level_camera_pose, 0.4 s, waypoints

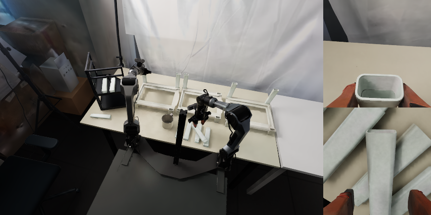R 250 945 679, 4 100 -8, 91 0 42, 52. L -149 861 1160, 21 57 80, 97 -1 -25, 36. Camera 1048, 0 75 66, 100 0 0
R562736420504600492591500542052 L463715540521557580597499475036

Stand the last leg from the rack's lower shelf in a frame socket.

R563743420502600495591500542052 L463721539522561576597498474000
